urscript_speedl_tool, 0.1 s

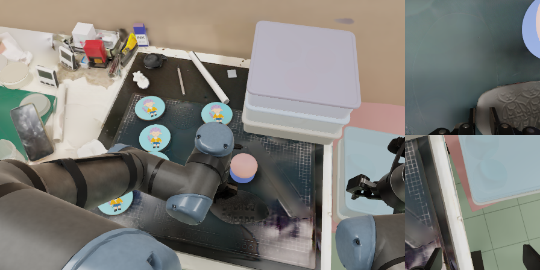R 387 710 268, 7 98 16, 91 0 -41, 88. L 23 852 336, 0 100 0, 99 0 -13, 20. Camera 875, 0 85 53, 100 0 0

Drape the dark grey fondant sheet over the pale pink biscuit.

speedl(in_tool([0.000, 0.000, 0.000, 0.00, 0.00, 0.00]), a=5) # right
rq_move(0) # right
speedl(in_tool([-0.005, -0.001, 0.000, 0.00, 0.00, 0.00]), a=5) # left
rq_move(198) # left
